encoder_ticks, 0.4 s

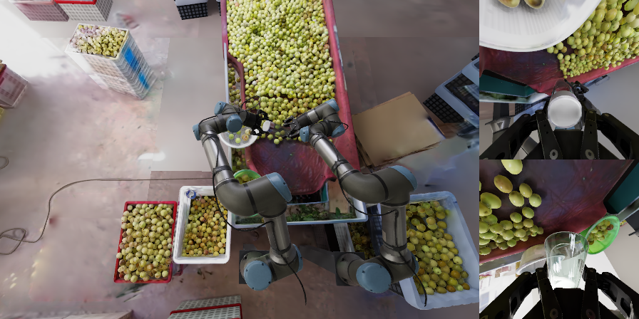R joints -71 -147 -61 -64 148 107, 724 95 233, -31 78 -54, -94 -17 29, 62. L joints -68 -134 -65 -105 40 -25, 731 178 303, -3 -84 -55, 90 -26 34, 63. Camera 205 330 1432, 28 1 -96, 2 -100 0
1237,381,1355,1315,3733,3268,62,1271,523,1305,853,2506,1763,63

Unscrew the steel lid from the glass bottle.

1237,381,1355,1315,3733,3267,21,1283,523,1316,828,2500,1579,23
